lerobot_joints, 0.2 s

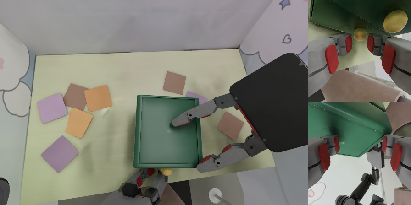R joints -46 104 -119 105 64 -119 -30, 274 -36 247, -26 61 -75, -94 -33 6, 106. L joints -151 -105 -80 -115 30 93 148, 193 27 44, 39 -63 -67, -10 -76 65, 42. Camera 285 102 629, 26 -14 -95, -11 -99 12
{"right_j1.pos": -46.2, "right_j2.pos": 104.3, "right_j3.pos": -119.1, "right_j4.pos": 105.1, "right_j5.pos": 63.6, "right_j6.pos": -119.2, "right_j7.pos": -29.9, "right_grip.pos": 100, "left_j1.pos": -151.4, "left_j2.pos": -105.4, "left_j3.pos": -80.5, "left_j4.pos": -115.5, "left_j5.pos": 29.7, "left_j6.pos": 92.8, "left_j7.pos": 147.8, "left_grip.pos": 40}

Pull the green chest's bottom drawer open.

{"right_j1.pos": -46.2, "right_j2.pos": 104.3, "right_j3.pos": -119.1, "right_j4.pos": 105.1, "right_j5.pos": 63.6, "right_j6.pos": -119.2, "right_j7.pos": -29.9, "right_grip.pos": 100, "left_j1.pos": -151.4, "left_j2.pos": -105.3, "left_j3.pos": -80.7, "left_j4.pos": -115.1, "left_j5.pos": 29.7, "left_j6.pos": 92.3, "left_j7.pos": 147.6, "left_grip.pos": 39}
